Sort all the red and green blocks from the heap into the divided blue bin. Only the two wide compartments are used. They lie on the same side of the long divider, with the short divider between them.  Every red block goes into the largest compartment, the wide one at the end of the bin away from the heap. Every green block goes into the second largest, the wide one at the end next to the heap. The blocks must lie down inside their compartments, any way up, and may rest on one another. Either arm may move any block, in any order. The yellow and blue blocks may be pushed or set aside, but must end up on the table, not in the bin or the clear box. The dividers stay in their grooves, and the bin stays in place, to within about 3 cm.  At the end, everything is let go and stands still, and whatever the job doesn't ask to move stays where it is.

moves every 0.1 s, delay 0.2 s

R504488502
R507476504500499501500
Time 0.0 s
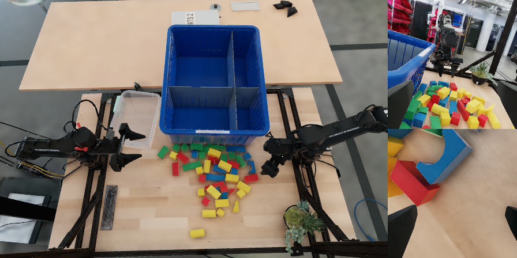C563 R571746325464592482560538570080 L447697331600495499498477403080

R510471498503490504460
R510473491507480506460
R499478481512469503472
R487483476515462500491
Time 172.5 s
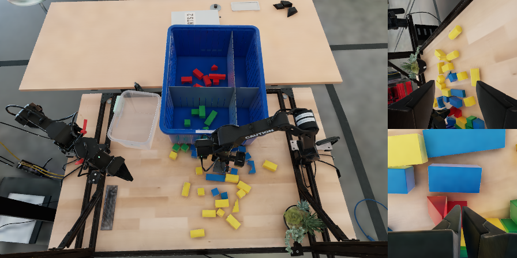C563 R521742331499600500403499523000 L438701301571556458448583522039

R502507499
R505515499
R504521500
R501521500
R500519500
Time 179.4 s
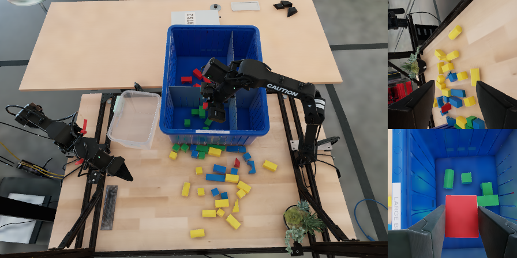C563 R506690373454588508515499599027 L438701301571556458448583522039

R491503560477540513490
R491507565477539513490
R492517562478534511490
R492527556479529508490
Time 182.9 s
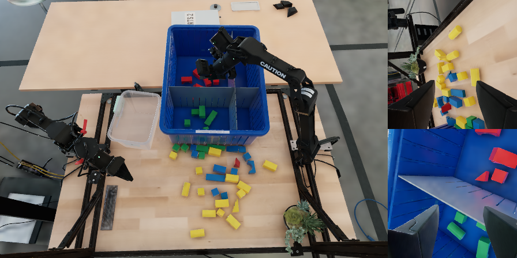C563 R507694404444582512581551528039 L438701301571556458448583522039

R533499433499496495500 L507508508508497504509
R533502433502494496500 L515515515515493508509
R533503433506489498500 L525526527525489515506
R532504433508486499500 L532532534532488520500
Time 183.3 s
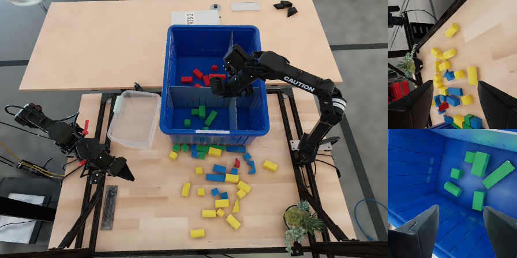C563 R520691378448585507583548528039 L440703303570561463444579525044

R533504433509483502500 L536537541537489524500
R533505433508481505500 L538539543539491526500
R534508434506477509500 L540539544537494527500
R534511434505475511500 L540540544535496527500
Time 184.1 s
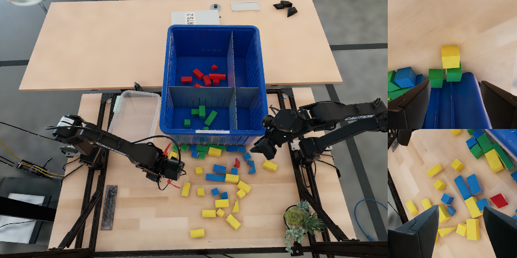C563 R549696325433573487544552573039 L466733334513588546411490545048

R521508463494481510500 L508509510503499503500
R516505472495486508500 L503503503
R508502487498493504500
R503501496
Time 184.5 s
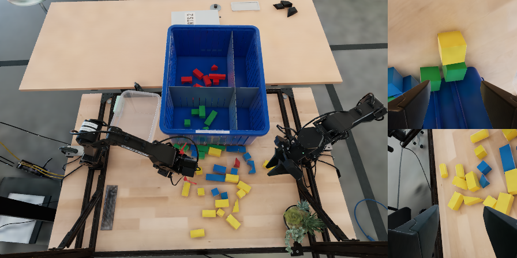C563 R559700307430560460510563577039 L471740342503584554411478540048

hold
hold
hold
L500509505
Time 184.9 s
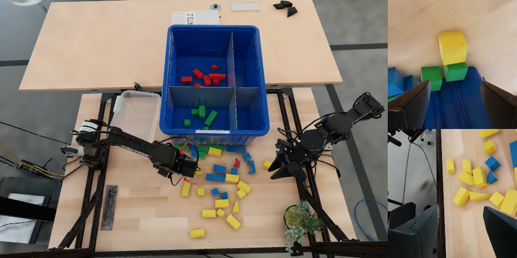C563 R561700305430558457506564576039 L471740341504584554411478541048

L500519511
L501525515
L502524515
L502521514
L501519512500499500500
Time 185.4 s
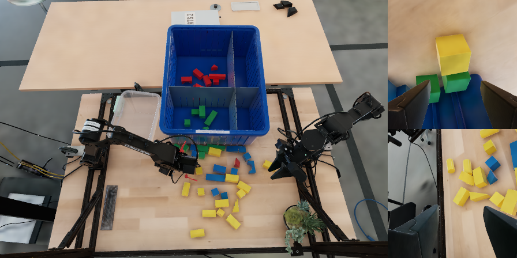C563 R561700305430558457506564576039 L471747345504584554411478541048

L500511507500499500465
L500503502500500500465
L500500499500500500476
L500500499500500500485
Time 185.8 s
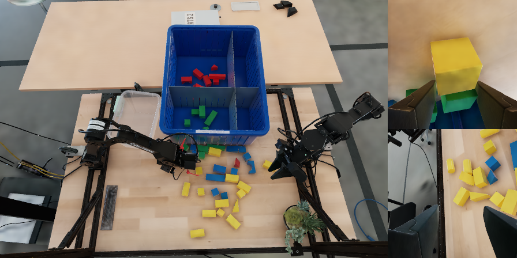C563 R561700305430558457506564576039 L472753350503584554411478540033

L500500500500500500485
L500501500500500500485
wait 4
L499489493
L497477486
L501458477499500498490
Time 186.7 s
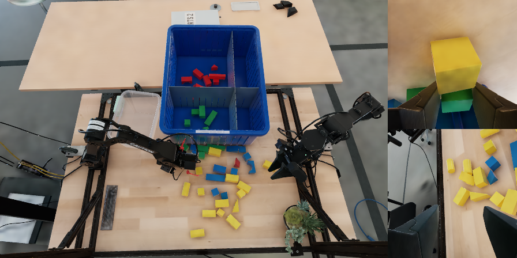C563 R561700305430558457506564576039 L472752349503584554411478540028

L506446473499501495490
L513436471495499489490
L516433473491496485490
L520435480485486477490
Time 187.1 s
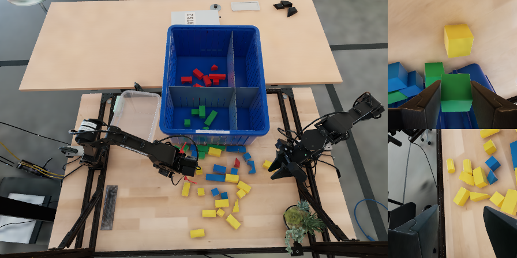C563 R561700305430558457506564576039 L473735340507585553411482541027

L521439486480477473490
L519449495477469474490
L517457501476466476490
L514467507476464479490
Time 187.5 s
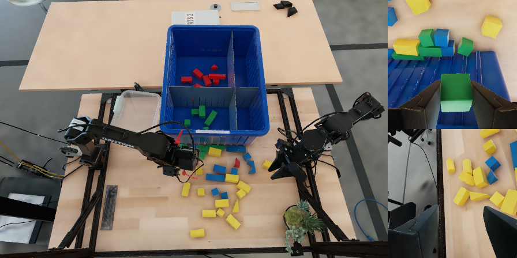C563 R561700305430558457506564576039 L482711333524589539403517519027

L512472508476464481490
L511477511476462483490
L511480513476461485490
L511484516476461486490
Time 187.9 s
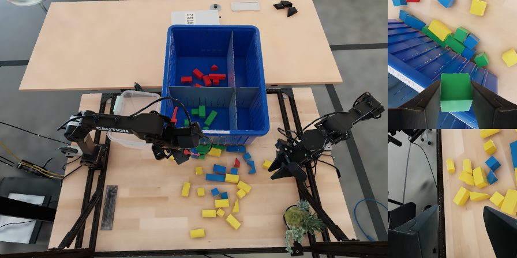C563 R561700305430558457506564576039 L487699336534590526418542462027

L511487517475461487490
L510489518475461489490
L510491518475460490490
L510495520475460492490
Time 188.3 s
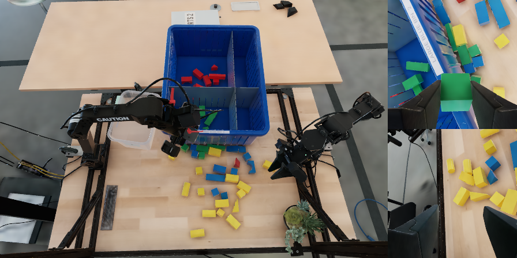C563 R561700305430558457506564576039 L491693342539590518461534414027

L511497520474460493490
L511500521474460494490
L510503521474460495490
L511507521474460497490
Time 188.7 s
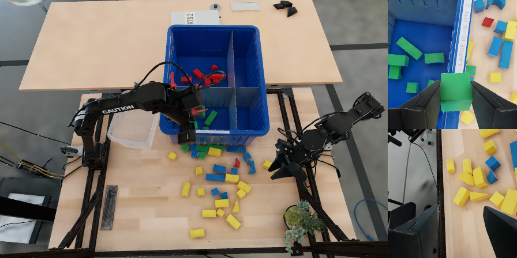C563 R561700305430558457506564576039 L495692351542590511518503402027

L512511522474461498490
L512519521474461500490
L512526521473461502490
L513542517473464507490
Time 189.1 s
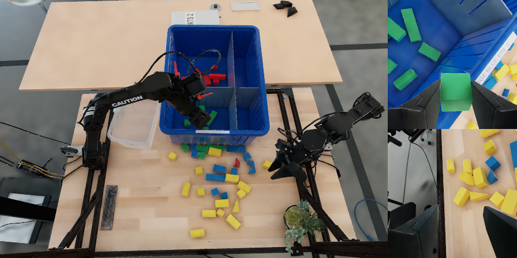C563 R561700305430558457506564576039 L498695359542591504562474426027

L512556515473467510490
L506565508477477511490
L501567501480486511490
L501558497487494507490
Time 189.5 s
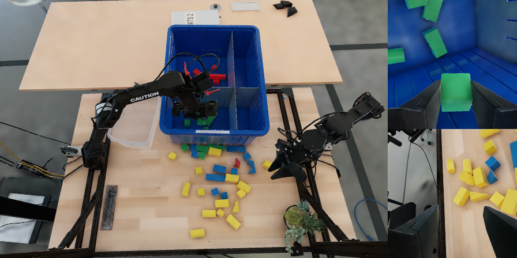C563 R561700305430558457506564576039 L502715367535593489592464484027

L502549496493497504490
L504534497
L503523498
L503509499500499499515
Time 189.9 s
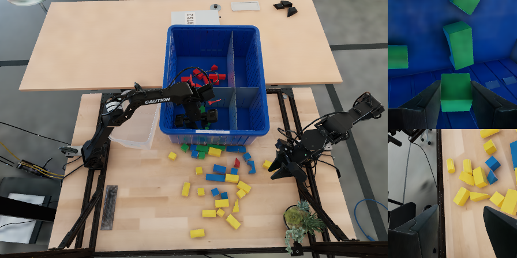C563 R561700305430558457506564576039 L502736366529593477595470498027

L502502500500499499515
L501498500500500499512
hold
hold
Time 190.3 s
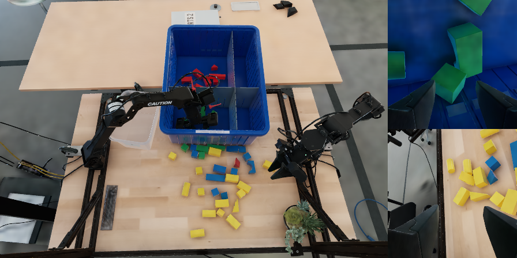C563 R561700305430558457506564576039 L503742365529593476595470499039

hold
hold
hold
hold
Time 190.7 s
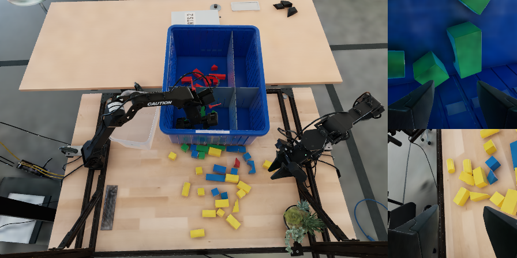C563 R561700305430558457506564576039 L503741365529593476595470499040

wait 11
L496489504
L493477507
L495460506506503499500
L498450503512506498500
L499440495516508495500
L496437490517508495500
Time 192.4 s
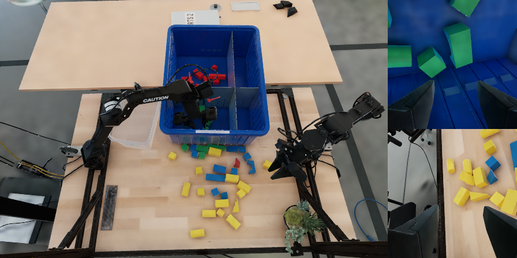C563 R561700305430558457506564576039 L501730367529593479595469496040

L483441483512506494500
L470445480507504493500
L460458474503503494500
L456467468501503494500
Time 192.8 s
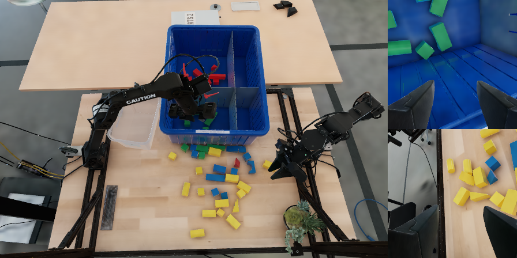C563 R561700305430558457506564576039 L498706362535594495591465480040

R498510505505503499514 L453485459500504495500
R496520511510506499514 L451495456500504495500
R495535520518511498508 L451505452502508494500
R494544525525513497500 L452508452504511492500
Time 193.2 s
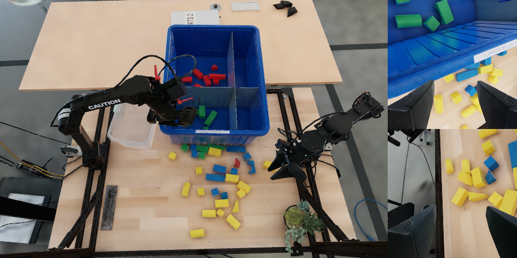C563 R560702306430559460507562578048 L480694348542591495587458474040

R494549529531513497500 L452511452504516489500
R495552532535512497500 L452512452504518486500
R497544529533510498489 L453513452501521482500
R499536524528507499489 L454512452499523479500
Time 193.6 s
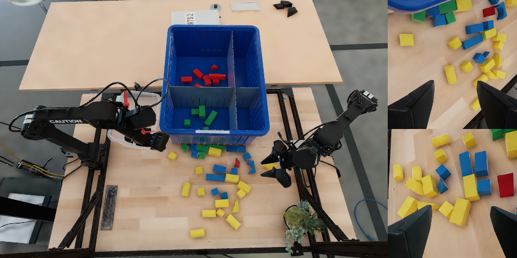C563 R558719316427568495522530593052 L462696327552585491575449457040

R500526517521504500492 L460510459495521481500
R501519513516502500500 L465509463494520483500
R501509506508501500500 L474507475494515487500
R501504502503500499500 L480505480495512490500
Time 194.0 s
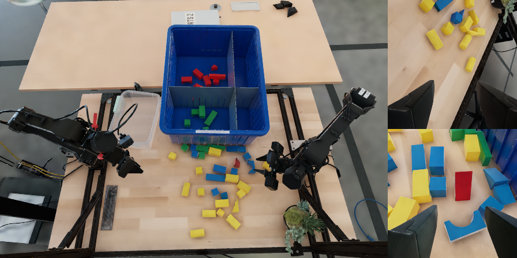C563 R557733325429565527530494595042 L445700308568568472543432440040

L490502491497506495500
L497501496
hold
hold
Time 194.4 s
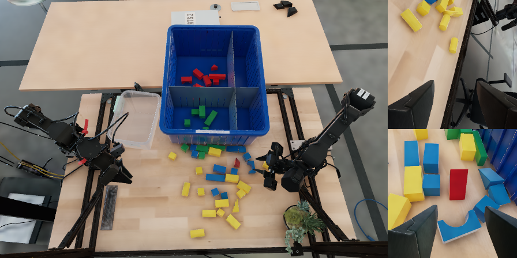C563 R557734325429564530531490595041 L439702301570558459526425440040

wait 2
R497502502
R494504503
R494507504500501500500
R494507503
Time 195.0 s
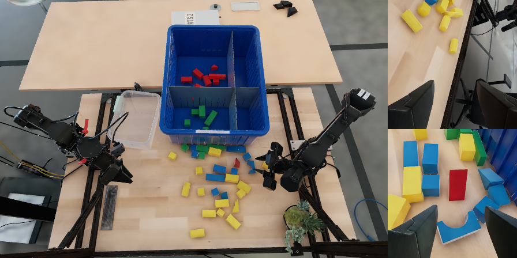C563 R556735326429564530531490595041 L439702301571558459526425440040

R493506503
R493506503
R494506503
R494506503
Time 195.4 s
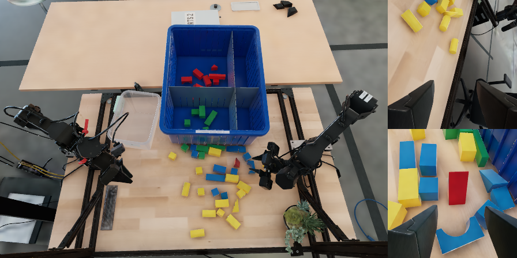C563 R554737327429564530532490594041 L439702301570558459526425440040

R494506503
R494506503
R494507504
R494506503
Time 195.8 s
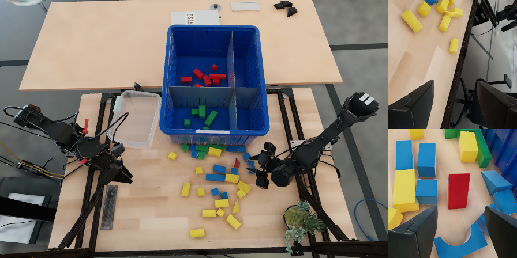C563 R551739328429564530532490594041 L439702301570558459526425440040

R494506503
R494506503
R493507504
R494507504501500500500
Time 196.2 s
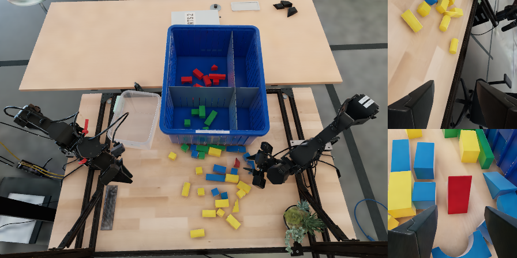C563 R549742329429564530532490594041 L439702301570558459526425440040

R494506504
R494507503
R494507503
R494506503
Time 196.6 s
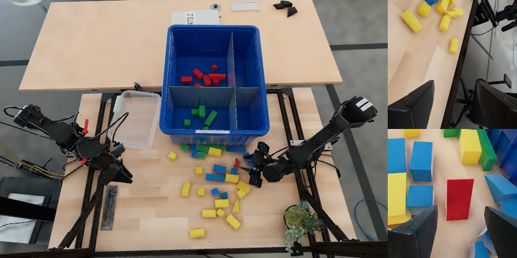C563 R546744331429564531532490594041 L439702301570558459526425440040

R494507504
R493507504
R493507503
R493507503
